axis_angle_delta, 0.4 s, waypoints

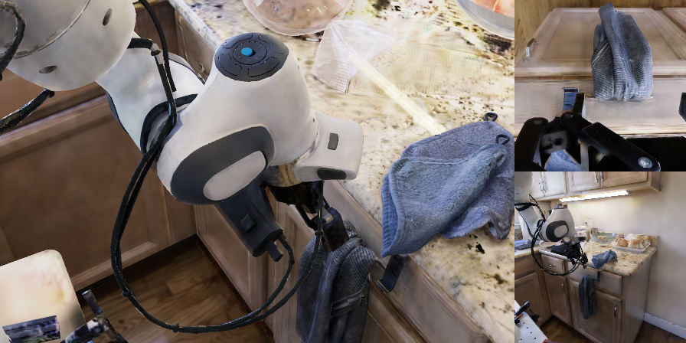R 448 66 7, 29 4 -96, -10 100 2, 88. Camera 114 -431 755, 30 60 -74, 89 -45 0

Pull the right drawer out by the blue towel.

position: 5.5 2.7 -10.3; rotation: 0.26 -0.96 0.05 7.6
